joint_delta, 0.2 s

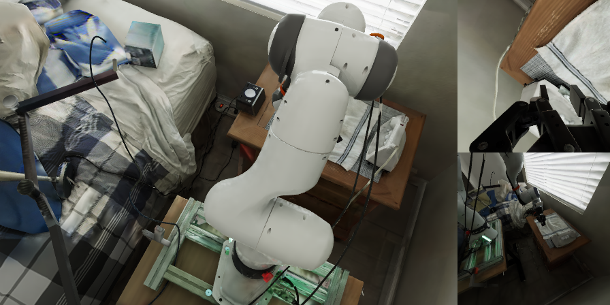R joints -1 37 5 -122 -64 125 113, 488 -106 380, -9 -70 -71, 79 38 -48, 33. Camera -202 -3 1433, 41 17 -89, 40 -92 1

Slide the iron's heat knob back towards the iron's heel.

R473559492620572454450499
